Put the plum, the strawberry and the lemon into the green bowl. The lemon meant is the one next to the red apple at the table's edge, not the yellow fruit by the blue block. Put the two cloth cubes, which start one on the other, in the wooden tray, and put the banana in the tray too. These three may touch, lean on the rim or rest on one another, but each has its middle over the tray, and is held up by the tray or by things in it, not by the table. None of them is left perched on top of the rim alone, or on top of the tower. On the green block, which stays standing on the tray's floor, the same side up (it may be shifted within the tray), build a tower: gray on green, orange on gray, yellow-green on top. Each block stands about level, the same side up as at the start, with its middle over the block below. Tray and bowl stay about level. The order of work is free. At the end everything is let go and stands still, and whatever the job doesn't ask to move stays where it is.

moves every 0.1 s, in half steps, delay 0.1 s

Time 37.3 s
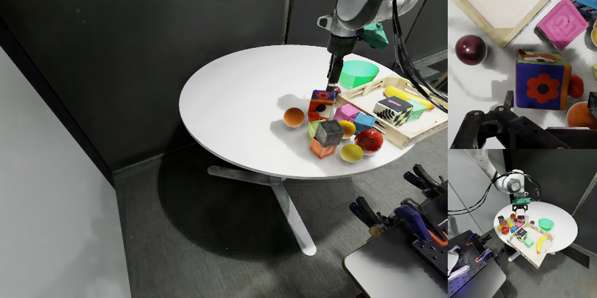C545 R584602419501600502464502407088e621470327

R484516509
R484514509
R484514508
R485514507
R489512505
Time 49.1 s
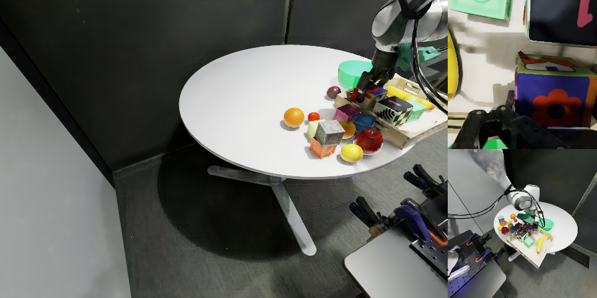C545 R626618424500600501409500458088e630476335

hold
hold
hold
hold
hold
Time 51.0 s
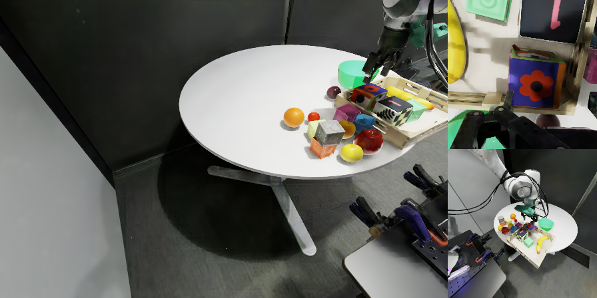C545 R622601419499600499414499448088e631466325

R464490417501462497500
R463494420504460498500
R464498422505458497500
R470500435507464497500
R466502430508462498500
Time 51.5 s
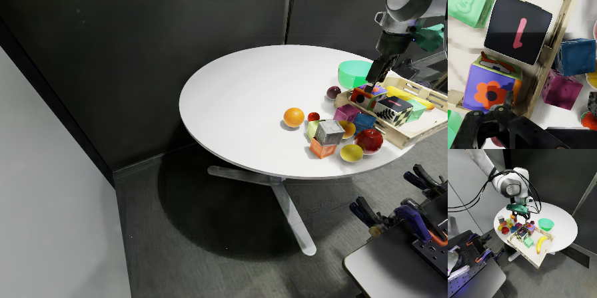C545 R613600404499600497429497430088e630460317

R461504425508458498500
R468504435508464498500
R464504431508462498500
R460506428508458498500
R465504439508464498500
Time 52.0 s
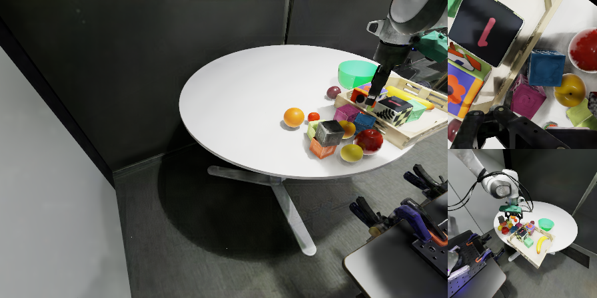C545 R606602392499600497447497416088e629457311

R463506433506462499500
R459508431506458499500
R466508441508462498500
R463510438509462500500
R460512432509458500500
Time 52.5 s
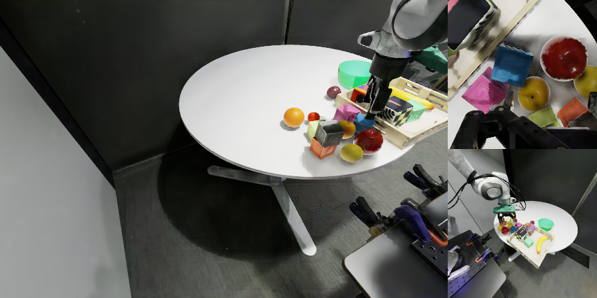C545 R599604380500600497467497406088e628455306

R464510442507464501500
R466510445507466501500
R469510452507468501500
R472510458507470501500
R474508463509474500500
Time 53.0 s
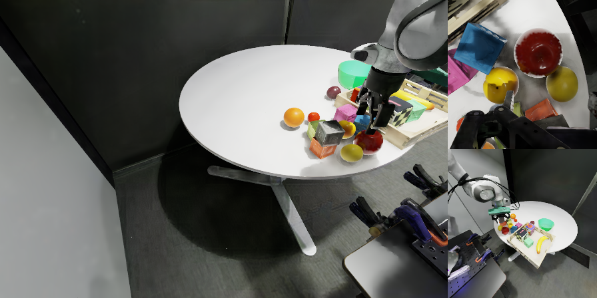C545 R592607369500600496486496401088e627454303

R482506475509480500500
R485506481507484501500
R487504486507486501500
R486506489507486501500
R486506489508486503500
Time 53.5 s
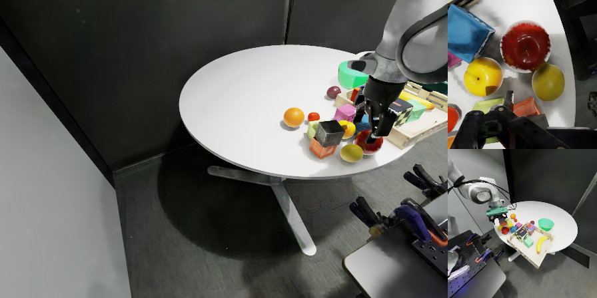C545 R590609364501600497494497400088e626454302

R483508488508486503500
R483510488507488501500
R485508491505490502500
R487506495505492502500
R489506501505494502500
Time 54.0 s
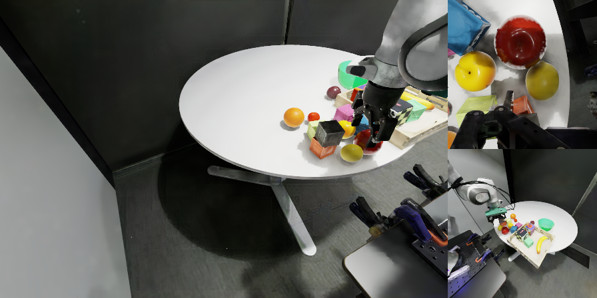C545 R589610361501600497499497400088e625454302

R490504502505496502500
R490504502506496504500
R490504502506496504500
R492504502505496502500
R496504500
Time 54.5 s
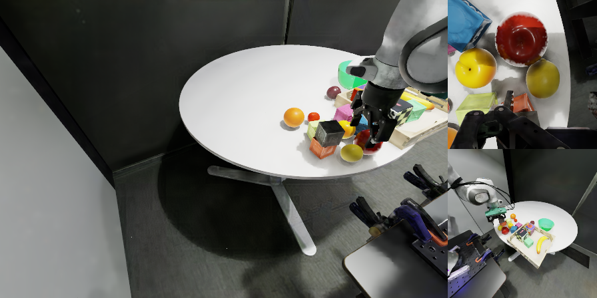C545 R588610362500600499501499400088e625454302

R496504502
hold
hold
hold
hold
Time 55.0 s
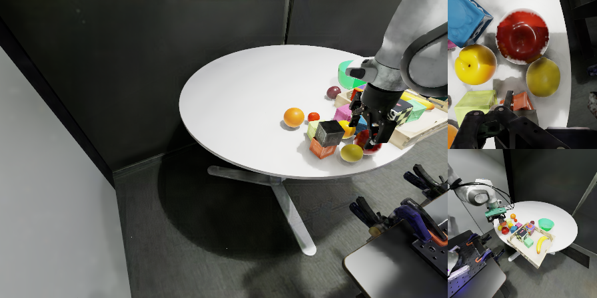C545 R588611361500600500502500400088e625454303

hold
hold
R502520504
R503540503
R503556503
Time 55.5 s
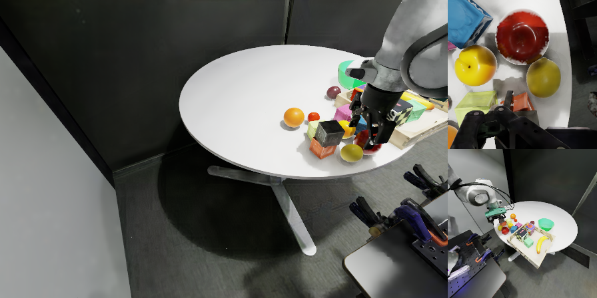C545 R588612362500600501502501400088e624455305

R501562502
R498558501
R495548504
R494534507
R495526509
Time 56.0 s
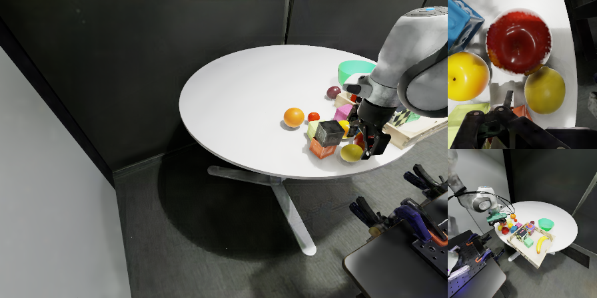C545 R589622361500600500501500400088e621459312

R495520509
R497520508
R498520505
R498522505
R498520505
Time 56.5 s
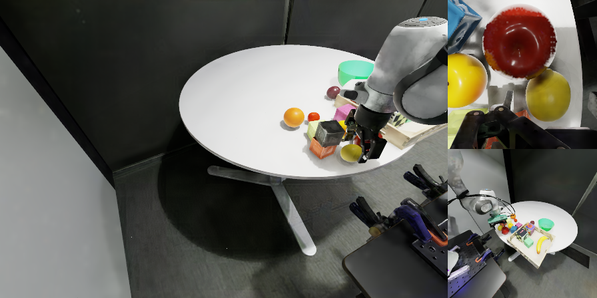C545 R589625361500600500501500400088e620462316

R498514505
R497508508
R497504508
R499502507
R498500505
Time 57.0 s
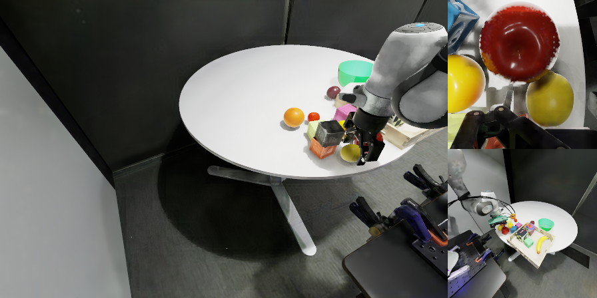C545 R588627361500600500501500400088e619463317

R500500504
R499500503
hold
hold
hold
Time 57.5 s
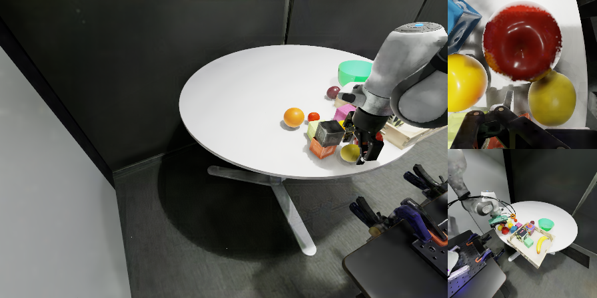C545 R588627362500600500501500400088e618463318

hold
R500500500500500500460
R500500500500500500460
R500500500500500500460
R500500500500500500460
R500500500500500500460
